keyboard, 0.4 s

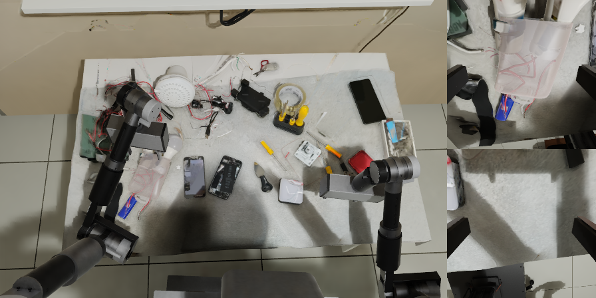R 347 1115 314, 1 100 9, 99 0 -10, 77. L -212 1109 440, -1 100 -9, 99 0 -17, 82. Camera 1228, 1 92 38, 100 -2 0

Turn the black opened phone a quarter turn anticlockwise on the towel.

R> a23 w1 i1 x5 L> d20 f1 w4 x1
